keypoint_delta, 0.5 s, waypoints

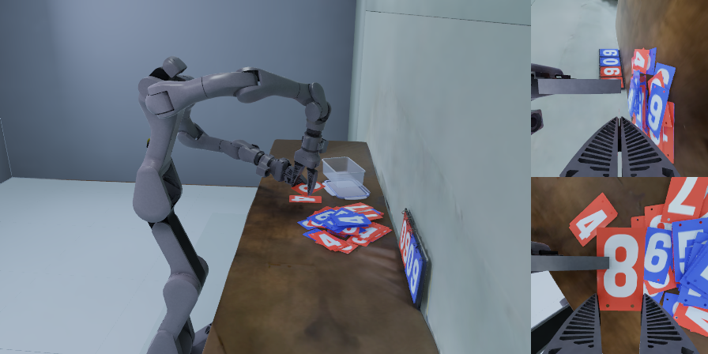R 147 690 1757, -15 98 14, 73 20 -65, 73. L 164 695 1826, 72 19 -66, -15 98 13, 1. Camera 830, 0 34 94, 100 0 0

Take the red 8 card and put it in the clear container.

R500500499487497512512504490 L500500500501496500499505501
